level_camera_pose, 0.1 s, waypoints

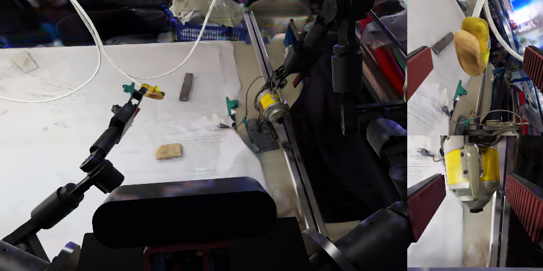R 301 647 764, -3 94 33, 99 0 10, 59. L -236 664 713, 17 27 95, 45 -88 17, 85. Camera 1054, -1 78 63, 100 1 0
R575662441497594533599500510059 L441666428517527595545412517085

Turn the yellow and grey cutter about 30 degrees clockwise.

R575660441497594533599500511060 L441666428518527595545412517085
